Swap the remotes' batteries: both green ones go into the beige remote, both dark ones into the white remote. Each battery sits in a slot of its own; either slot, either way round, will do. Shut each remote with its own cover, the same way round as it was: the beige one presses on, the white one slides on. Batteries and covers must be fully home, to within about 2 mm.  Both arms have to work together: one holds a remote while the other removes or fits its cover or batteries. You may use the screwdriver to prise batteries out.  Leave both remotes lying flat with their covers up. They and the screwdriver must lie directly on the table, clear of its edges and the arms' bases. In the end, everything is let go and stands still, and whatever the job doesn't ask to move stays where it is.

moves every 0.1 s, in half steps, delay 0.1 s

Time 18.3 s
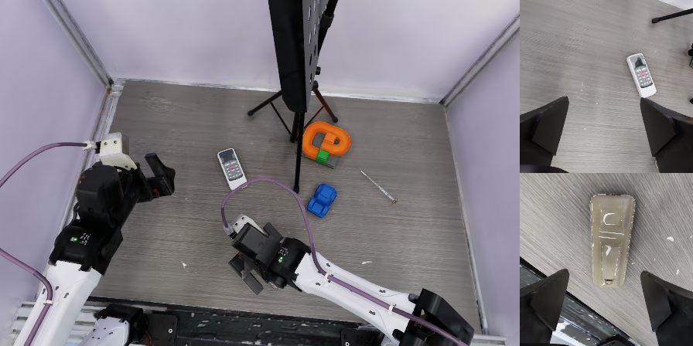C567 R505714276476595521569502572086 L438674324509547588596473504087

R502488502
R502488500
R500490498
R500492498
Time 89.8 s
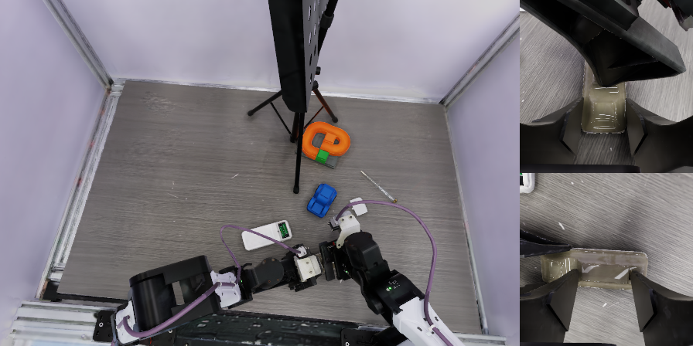C567 R550719284476581554594505534063 L540724279592528527529499404049

R487504494 L498508500
R487506494495500503500 L498508500
R487506494495500503500 L496508497
R487506494495500503500 L496508497
R487504494495500503500 L496508497
R487504494495500503500 L498508498
R487506494495500503500 L498508500
R487506494495500503500 L498508500
R487506494495500503500 L496508497
R487504494495498503500 L496508497
R487504494495498503500 L496510497
R487504494495500503500 L496508499
R487502494495498503500 L498508500
R487500494495498503500 L498508498
R487498494495498503500 L498508498
R487496494493498503500 L496508497
R487496496493498503500 L496508499
R487494496493498503500 L496508497
R489490496495498503500 L496508497
R487488496 L498508498
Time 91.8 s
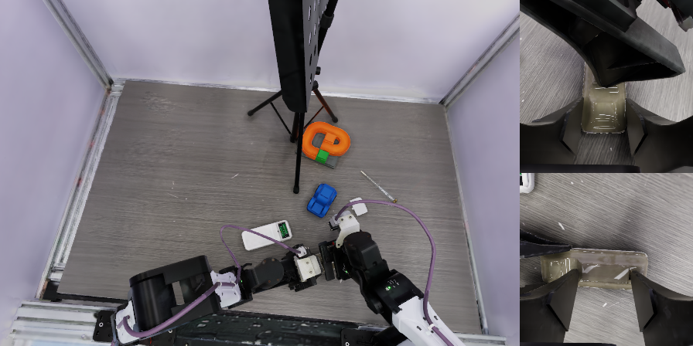C567 R550719284476581554594505534063 L540724279592528527529499404049

R487488496 L498508500
R487488496495500503500 L498508500
R487488496 L496508497
R489488496 L496508497
R489490496 L496508499
R489490496497500506500 L498508500
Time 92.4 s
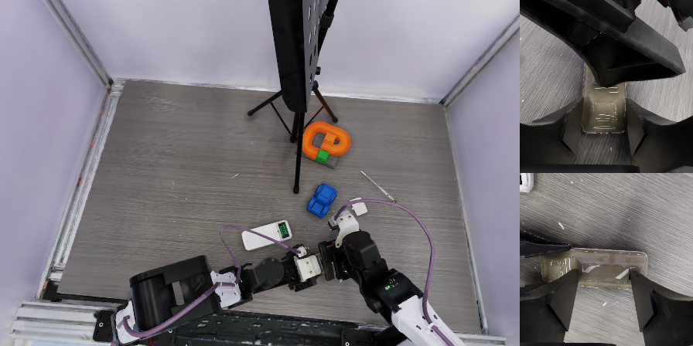C567 R550719284477582553594504534063 L540724279592528527529499404049

R488490498499500506500 L496508499
R487490502499500506500 L496510501
R487490504501500506500 L496510501
R487492504501498506500 L495510503
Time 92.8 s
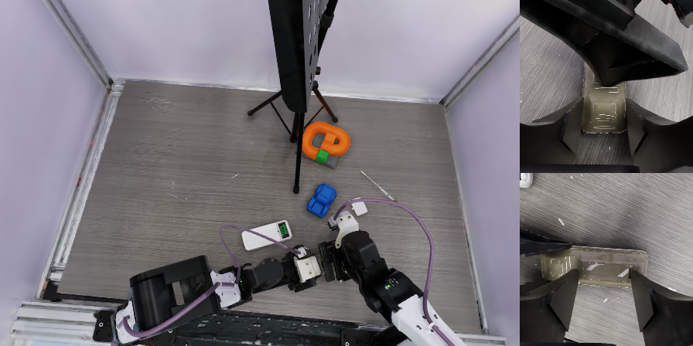C567 R550719283478583551594504534063 L540724278593528526527499404049

R489494504503498507500 L495510503
R489494504503498507500 L497510504497496504490
R489494504503498507500 L497510504497496504490
R489494504503498507500 L497508504
R489494504503498507500 L497510504
R489494504503498505500 L497508504
R489494504503498505500 L497508504
R489494504503496505500 L497508504
R491494505503496505500 L497510504
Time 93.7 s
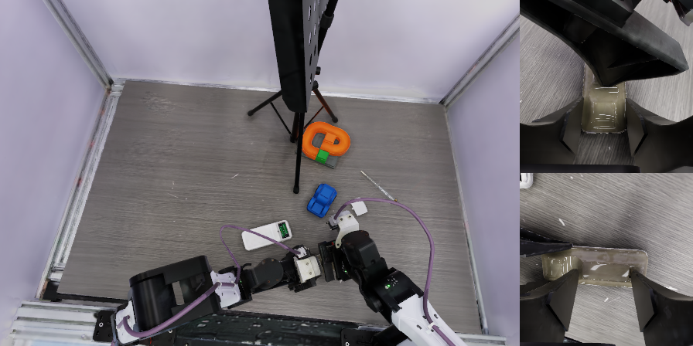C567 R550719283478583551594505533064 L540724278593527526527499404049

R491494505503498505500 L497508504
R491494505503498505500 L497508504
R491496505 L497510504
R491496505 L497508504
R491496505 L497508504
R491496505 L497508504
R491496505 L497510504
R491498505 L497508504
R493498505 L497508504
R493498505 L497508504
R491498505 L497508504
R491498505 L497508504
R497498506 L497510504
R503498509 L497510504
R505498509 L497508504
R508498510 L497508504
R510500510 L497508504
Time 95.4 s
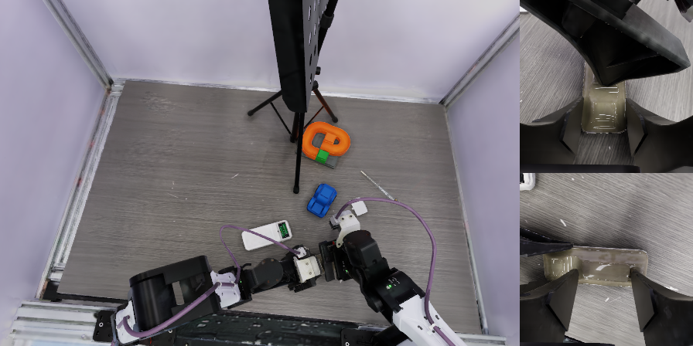C567 R550718283476583551594507533064 L540724278593527526528499404049

R514500511 L497508504
R514502511 L497508504
R514502511505498497500 L497508504
R514496511505500495500 L498508502
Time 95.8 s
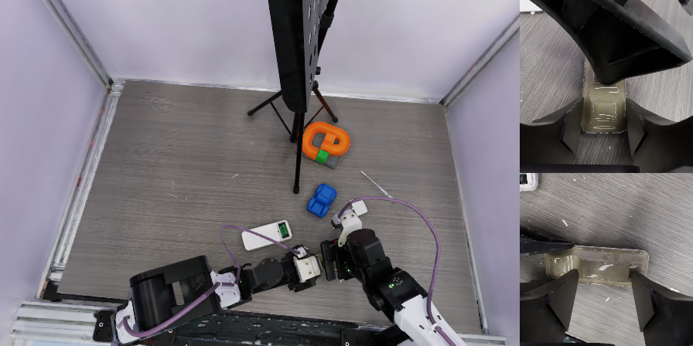C567 R550718283474582550594510533064 L540724278592527526528499404049

R515488509505500493500 L498510502
R514482511505500493500 L498510502
R514476511503500492500 L498508502
R514480511503500492500 L498508502
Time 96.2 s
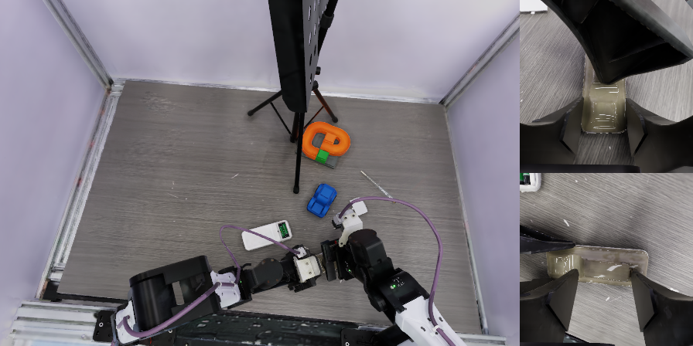C567 R550717283473582551594510534064 L540724278592527527528499404049

R514486511503500492500 L498508502
R517492509503500492500 L498508502
R517494509504502491500 L498508502
R517496509504502491500 L498508502
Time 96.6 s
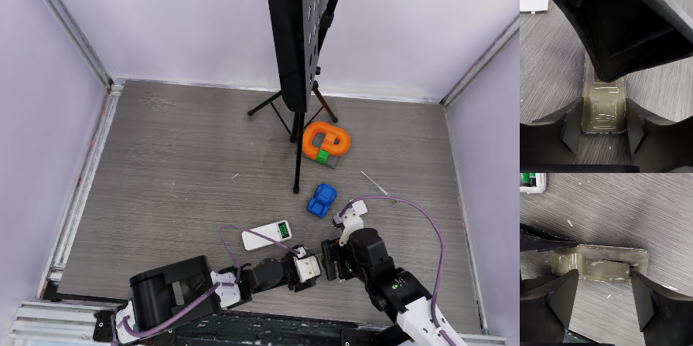C567 R550715283472582550593511534064 L540724278592527527528499404049

R517496509504502491500 L498508502
R517496509504502491500 L498508502
R517498509503502492500 L498508502
R517502507501504492500 L498508502
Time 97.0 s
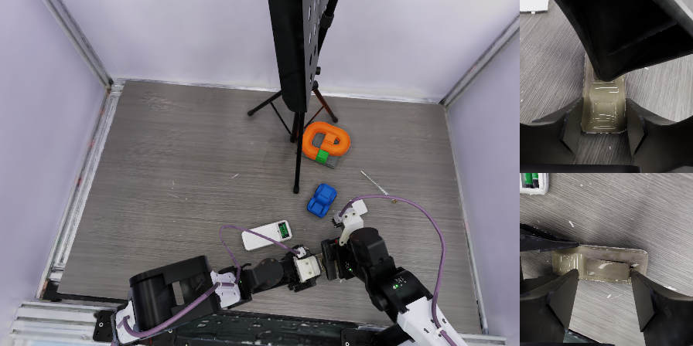C567 R549714283471581550593512535064 L540724279592527527528499404049

R525508507502506488500 L498510502
R525508507502506486500 L498510502
R523508506502506488500 L498508502
R522508504502508490500 L498508502
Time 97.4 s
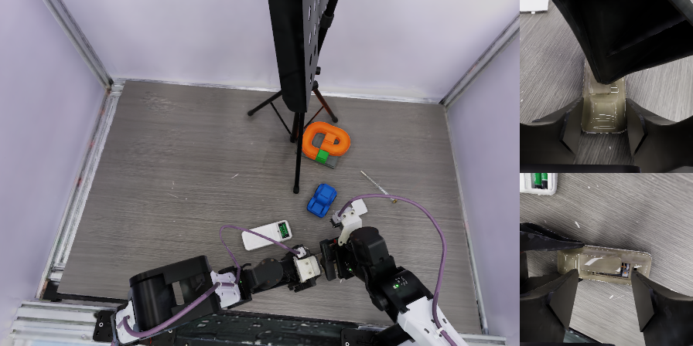C567 R548714283469581550592512537064 L540724279592527527528499404049

R518508503499506492500 L498508502
R514508500499506494500 L498508502
R509506497 L498508502
R503506496 L498508502
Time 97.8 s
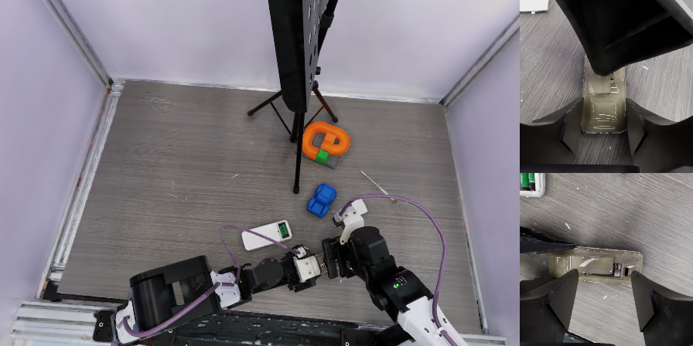C567 R550714284474581552593508535064 L540724279592527527528499404049

R501504496 L498508502
R499504494 L498508502
R499504494 L498508502
R499504494 L498508502
R499504494 L498508502
R499504496 L498508502
R499504496 L498508502
R499504496 L498508502
R499502496 L498508502
R499502496 L498508502
R499502496 L498510502
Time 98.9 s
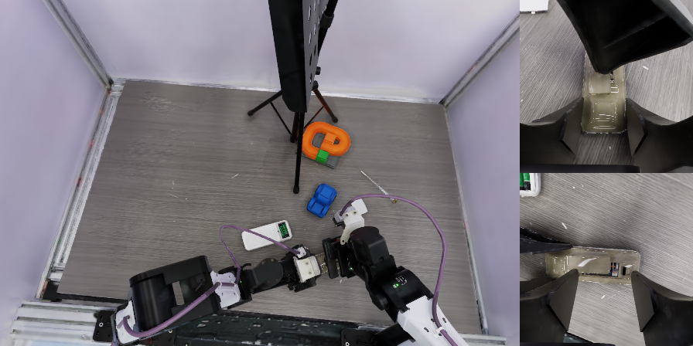C567 R551714284475582552594507534064 L540724279592527527528499404049

L498508502
L498508502
R500502502493514503500 L498508502
R499500506487528506500 L498508502
R500498512482542507473 L498508502
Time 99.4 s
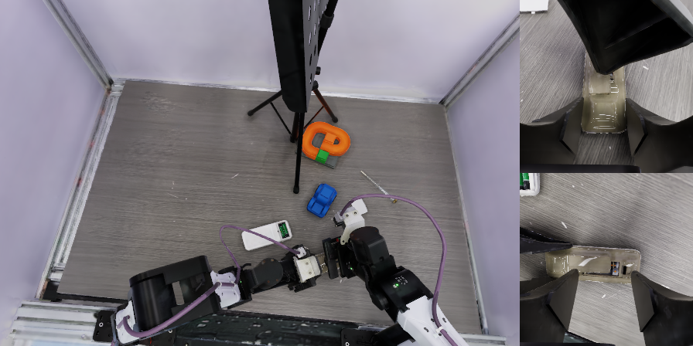C567 R551715284476583551594508532064 L540724279592527527528499404049

R502490521482550507473 L498508502
R503478531486556508480 L498508502
R504476533486558508500 L498508502
R505480529484558507500 L498508502
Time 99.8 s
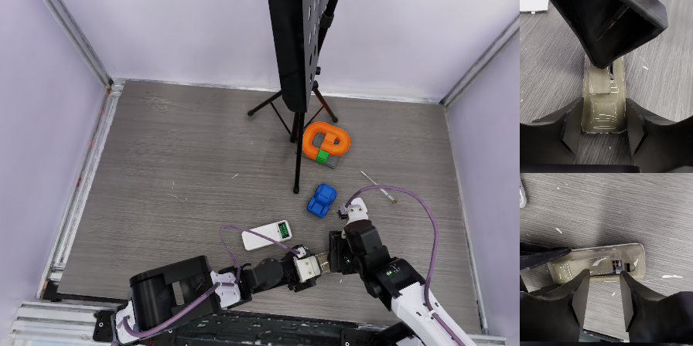C567 R551716284483588545598514511037 L540724279592527527528499404049

R506482525483558505500 L498508502
R508484526483558505500 L498508502
R508482524483558505500 L498508502
R510482522483560505500 L498508502
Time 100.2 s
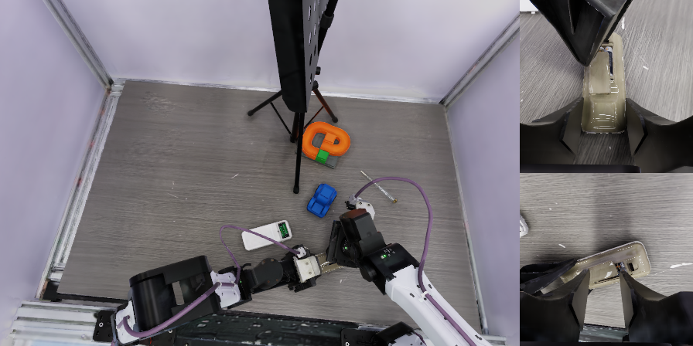C567 R550716287490592539597517484037 L540724279592527527528499404049

R511482520483560505500 L498508502
R508484510483558505500 L498508502
R508488501481558505500 L498510502
R509492494479558502500 L498508502
